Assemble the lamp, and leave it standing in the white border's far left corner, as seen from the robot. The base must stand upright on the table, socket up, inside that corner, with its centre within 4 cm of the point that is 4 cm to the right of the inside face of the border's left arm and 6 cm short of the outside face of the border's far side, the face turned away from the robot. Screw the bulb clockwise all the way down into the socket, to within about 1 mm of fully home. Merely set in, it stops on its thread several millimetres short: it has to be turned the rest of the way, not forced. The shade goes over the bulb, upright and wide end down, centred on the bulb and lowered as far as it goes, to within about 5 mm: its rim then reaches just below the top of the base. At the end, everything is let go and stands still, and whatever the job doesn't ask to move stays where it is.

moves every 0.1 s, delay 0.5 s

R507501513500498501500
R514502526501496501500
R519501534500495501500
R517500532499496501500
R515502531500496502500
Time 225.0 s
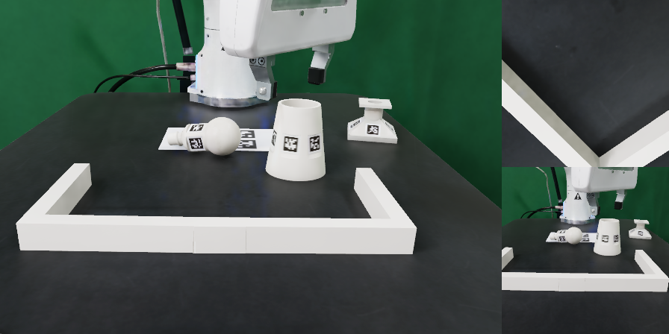C520 R515525383500600503561497579080e496405477

R516503531500495502500
R517501530500495501500
R516501531500496501500
R516501531500496501500
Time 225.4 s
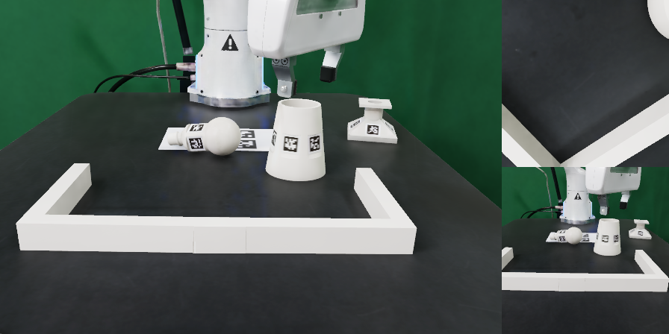C520 R520526393499600505556497583080e498402481

R516501531500495501500
R516501531500495501500
R516501531499496502500
R517502531499496502500
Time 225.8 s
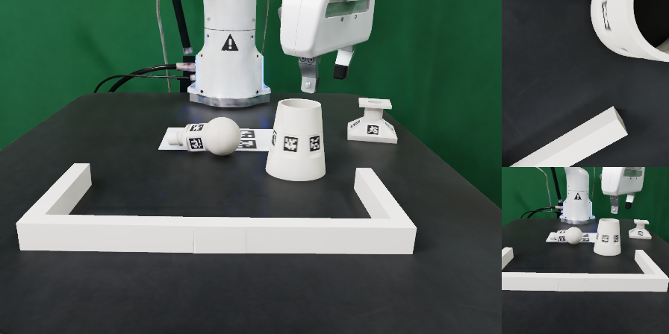C520 R527527406497600505550497586080e499399487

R516502531500496501500
R515501530500495501500
R515501530500495501500
R517501531499496501500
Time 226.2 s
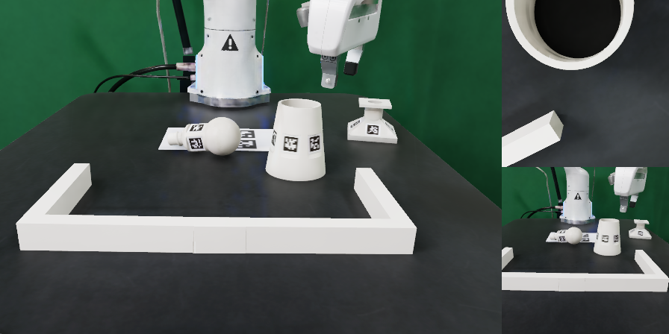C520 R534528419495600506544497590080e501397493

R516502531499496501500
R516502531500495502500
R516502531500496502500
R516501530500496501500
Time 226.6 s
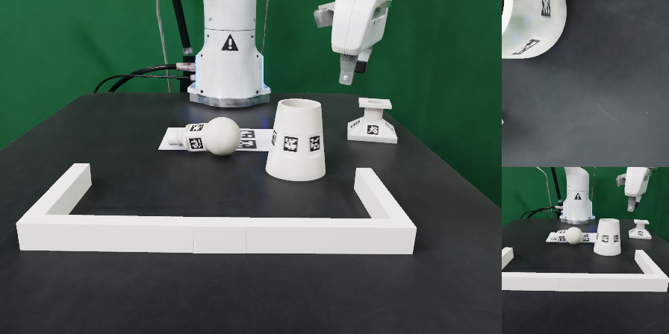C520 R541529432492600505537498593080e503395499

R515501530500495501500
R515501529499496501500
R515501526499497501500
R510501518500497501500
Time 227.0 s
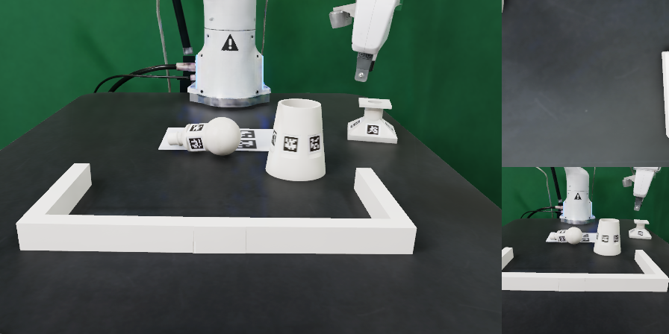C520 R549530445490599505531499595080e504393504

R507501514
R506500512500498501500
R507500514
R505500511
